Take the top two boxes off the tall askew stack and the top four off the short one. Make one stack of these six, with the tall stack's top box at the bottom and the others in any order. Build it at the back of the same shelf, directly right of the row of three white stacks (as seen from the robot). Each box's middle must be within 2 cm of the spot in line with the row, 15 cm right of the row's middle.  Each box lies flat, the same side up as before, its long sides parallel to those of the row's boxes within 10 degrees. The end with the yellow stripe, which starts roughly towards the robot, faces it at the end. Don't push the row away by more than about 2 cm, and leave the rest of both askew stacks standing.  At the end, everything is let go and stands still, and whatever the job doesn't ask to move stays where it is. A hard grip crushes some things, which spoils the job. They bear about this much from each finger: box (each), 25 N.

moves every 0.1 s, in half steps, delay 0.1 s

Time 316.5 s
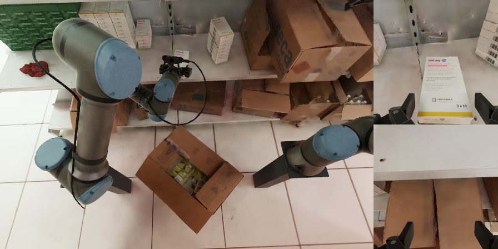C565 R632608403496587549600501506088 L484695422513550586599500485085

L500498500500500500481
L500498500
L497478505
L493456510
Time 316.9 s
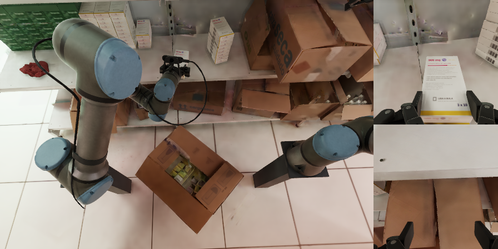C565 R632608403496587549600501506088 L484695422513550585599500485067

L465446546500492500500
L440456578500486500500
L421464605500482500500
L418466609500484500500
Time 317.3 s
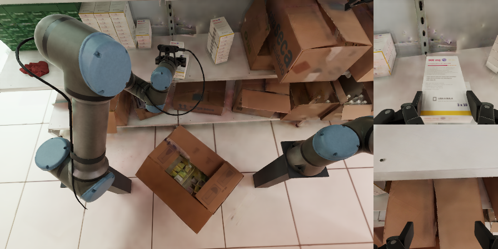C565 R632608403496587549600501506088 L477687432508550586600500490067

L416466612500484500500
L416466612500484500500
L422468607500484500500
L427470600500484500500
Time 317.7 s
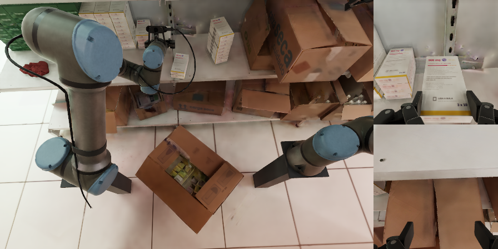C565 R632608403496587549600501506088 L460680454498550586600500502067

L445478574500488500500
L459488552500492500500
L481498523
L492502511
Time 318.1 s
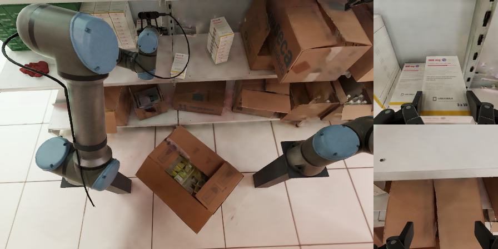C565 R632608403496587549600501506088 L451676465493550586600500508067

L500504500
L500504500
L500504500
hold
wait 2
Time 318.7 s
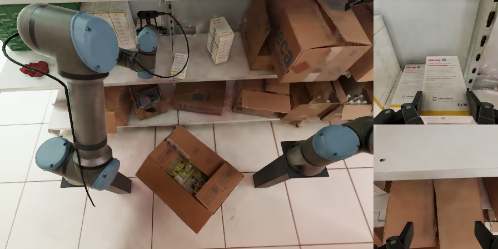C565 R632608403496587549600501506088 L452677466493550586600500508067

hold
L479504509
L458506517
L430510529
L421514532
L430520529
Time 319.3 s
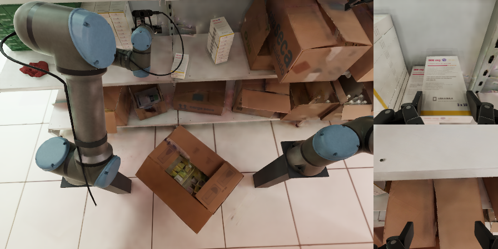C565 R632608403496587549600501506088 L443678469493550586600500508067

L449522520
L472526512
L483528507
L496518502
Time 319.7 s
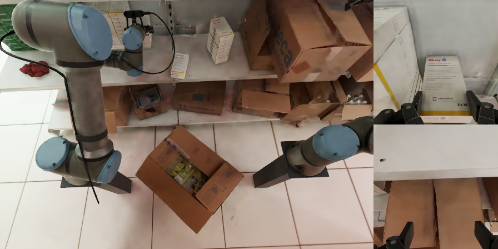C565 R632608403496587549600501506088 L434683473493550586600500508067

L499506502
hold
hold
L500498500500500500509
L500498500500500500509
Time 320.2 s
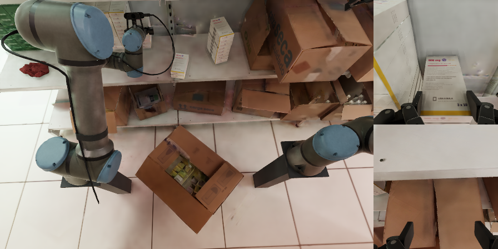C565 R632608403496587549600501506088 L434684473493550586600500508067

L502486480500500500508
L504472459
L515460427
L524458411500502500500
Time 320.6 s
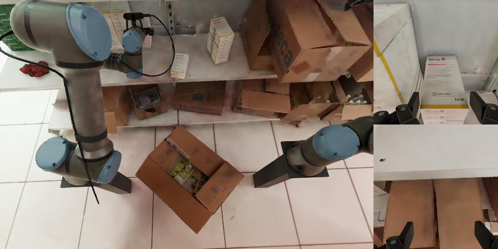C565 R632608403496587549600501506088 L435680467493550586600500508076

L549480395500506500511
L568502394501510498511
L587526395501512498510
L590532397500514500500
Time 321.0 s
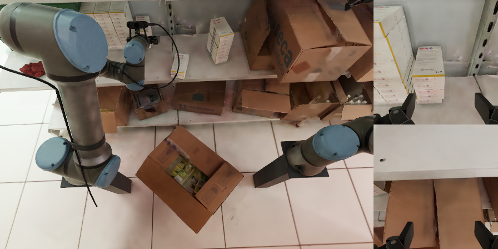C565 R632608403496587549600501506088 L444679450497550586600500503087

L594540398502514501500
L593544397500514500500
L593544399500512500500
L592542398500514500500
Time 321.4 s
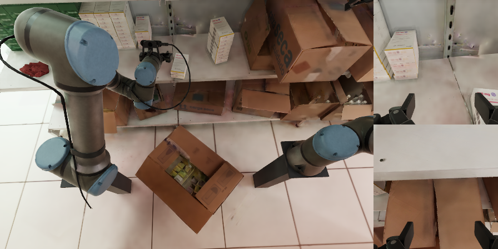C565 R632608403496587549600501506088 L464687429506550586600500493087

L588540403500512500500
L583538407500512500500
L563528432500508500500
L545522451500508500500
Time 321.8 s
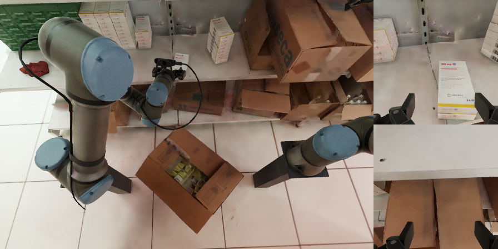C565 R632608403496587549600501506088 L479693412512550586599500486087

L519510477
L507506490
hold
hold
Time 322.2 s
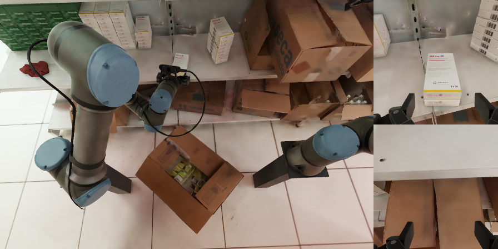C565 R632608403496587549600501506088 L482695409514550586599500484087

hold
L501516513
L504532525
L508534545
L509526553
L507514552
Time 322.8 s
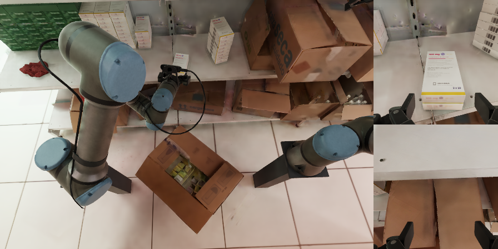C565 R632608403496587549600501506088 L483699415514550586599500484087

L506508543
L504502525
L502502511
hold
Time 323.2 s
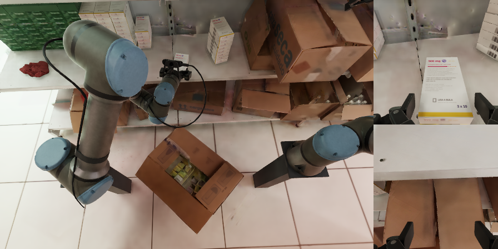C565 R632608403496587549600501506088 L484701422514550586599500484087

hold
hold
hold
L500500500500498500480
L500498500500498500480
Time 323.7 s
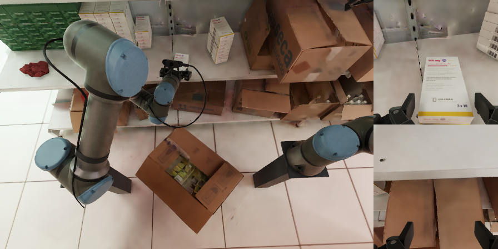C565 R632608403496587549600501506088 L484701422514550586599500484086

L500500500500500500481
hold
L497476505
L491452509500498500500
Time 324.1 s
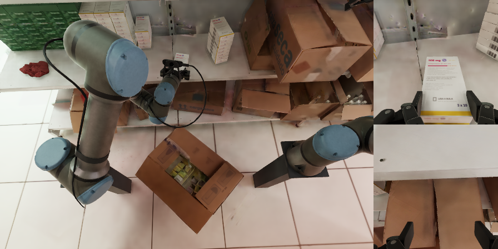C565 R632608403496587549600501506088 L484701422514550586599500484067

L466426545500492500500
L444422576500488500500
L426420602500484500500
L424422603501484498500
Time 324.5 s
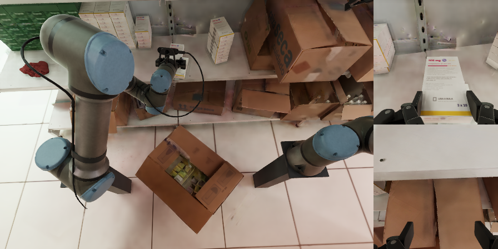C565 R632608403496587549600501506088 L475687433508550586600500490067

L420426610503482500500
L419432612502484501500
L421444608500484500500
L423452605500484500500
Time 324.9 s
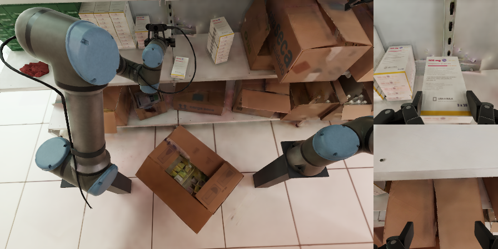C565 R632608403496587549600501506088 L460676453499550586600500501067

L442470582501486498500
L457482560500490500500
L479496527
L489498512
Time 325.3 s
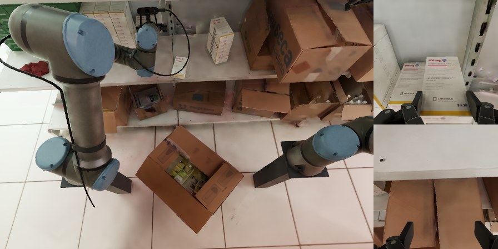C565 R632608403496587549600501506088 L451671466493550586600500508067

hold
hold
L480502508
L460506518
L432510530
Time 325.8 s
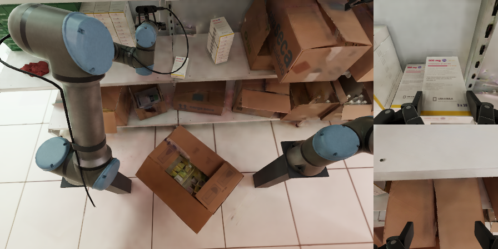C565 R632608403496587549600501506088 L448672467493550586600500508067

L420514534
L429520528
L449524520
L475528512
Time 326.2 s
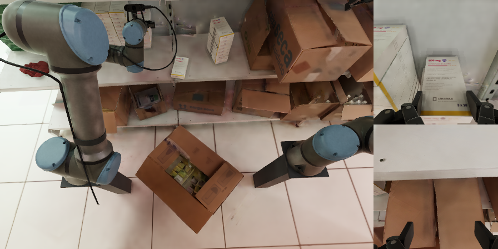C565 R632608403496587549600501506088 L436675472493550586600500508067

L485528507
L496518502
L497508500
hold
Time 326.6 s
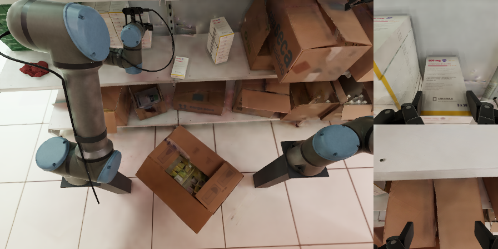C565 R632608403496587549600501506088 L434678473493550586600500508067

hold
L500500500500500500509
L500500500500500500509
L503490482500500500508
L505478465
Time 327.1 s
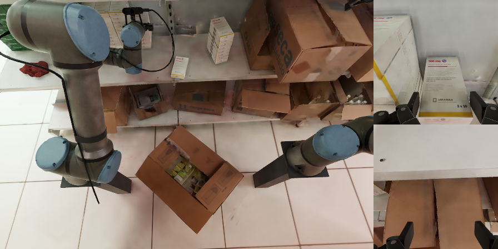C565 R632608403496587549600501506088 L434678472493550586600500508076

L511458436
L513446423
L520444413
L526446415
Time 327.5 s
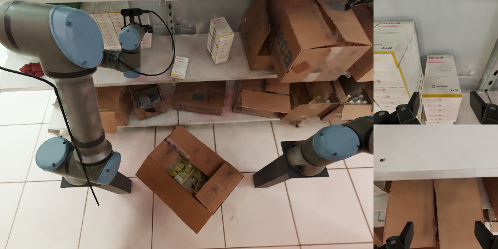C565 R632608403496587549600501506088 L436672461493550586600500508075

L526460435
L522468452
L511484478
L504492491
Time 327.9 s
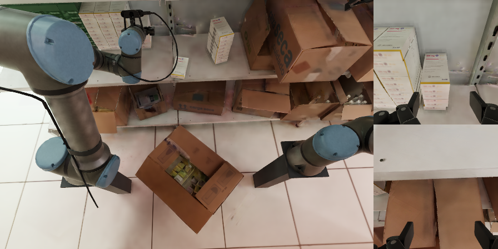C565 R632608403496587549600501506088 L440665450493550586600500508075

L500498500
hold
hold
hold
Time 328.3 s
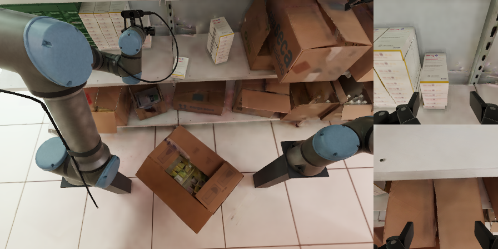C565 R632608403496587549600501506088 L440665450493550586600500508075

hold
hold
hold
hold
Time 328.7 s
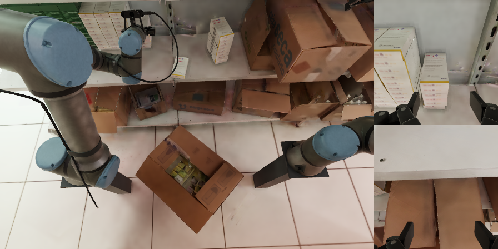C565 R632608403496587549600501506088 L440665449493550586600500508075

hold
hold
hold
hold
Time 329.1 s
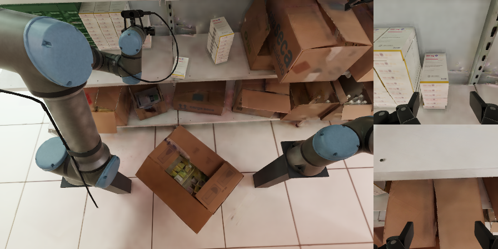C565 R632608403496587549600501506088 L440665449493550586600500508075

done
